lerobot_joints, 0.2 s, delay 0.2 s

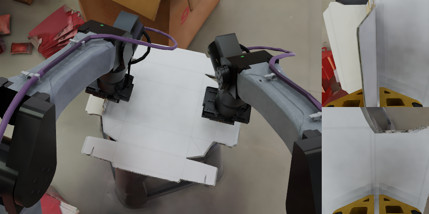R joints 19 118 80 -52 0 27, 353 -112 21, 0 0 -100, -14 -99 0, 0. L joints -15 121 87 -59 -12 -7, 378 163 36, 1 21 -98, -14 -97 -21, 5. Camera 118 7 700, 34 4 -94, 10 -99 0
{"right_j1.pos": 18.7, "right_j2.pos": 118.2, "right_j3.pos": 80.2, "right_j4.pos": -52.4, "right_j5.pos": 0.0, "right_j6.pos": 26.6, "right_grip.pos": 0, "left_j1.pos": -15.2, "left_j2.pos": 121.1, "left_j3.pos": 87.4, "left_j4.pos": -58.8, "left_j5.pos": -11.9, "left_j6.pos": -7.3, "left_grip.pos": 5}

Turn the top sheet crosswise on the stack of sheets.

{"right_j1.pos": 18.8, "right_j2.pos": 118.5, "right_j3.pos": 80.1, "right_j4.pos": -52.3, "right_j5.pos": -0.2, "right_j6.pos": 26.4, "right_grip.pos": 0, "left_j1.pos": -15.3, "left_j2.pos": 120.9, "left_j3.pos": 87.6, "left_j4.pos": -59.1, "left_j5.pos": -12.6, "left_j6.pos": -7.2, "left_grip.pos": 0}
